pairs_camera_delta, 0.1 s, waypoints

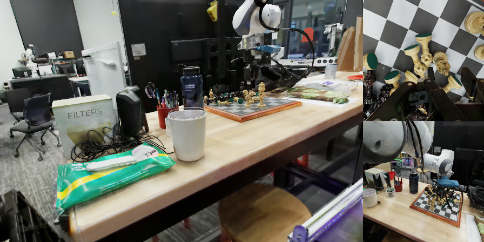R 323 -159 929, 8 95 29, -59 28 -75, 41. Camera 262, -8 -95 -31

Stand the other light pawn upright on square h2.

position x=+3 y=+25 z=+7 rotation rx=+0.5 ry=-0.3 rz=+0.1 grip=+1
